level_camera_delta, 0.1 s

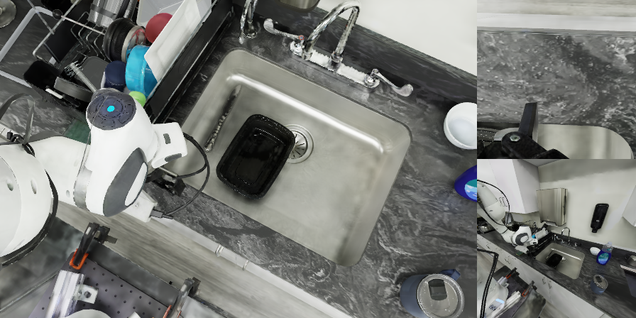R -183 871 219, 0 100 -7, -89 3 45, 87. Camera 943, 0 95 30, 100 0 0

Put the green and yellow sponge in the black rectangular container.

R463496514504499493501
